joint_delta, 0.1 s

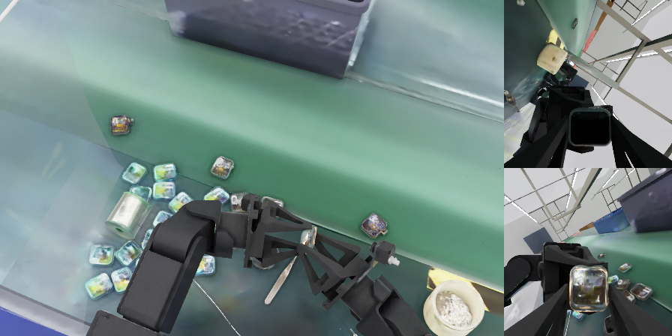R joints -25 4 24 -61 -49 48 16, 491 65 149, 38 92 13, 83 -28 -48, 40. L joints 24 -8 -2 78 107 44 -67, 497 82 150, 30 -95 -5, 53 12 84, 42. Camera 108 7 1054, 46 19 -87, 39 -92 0

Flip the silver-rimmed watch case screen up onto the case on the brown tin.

R503504498498495504500517 L499500502498502498497489
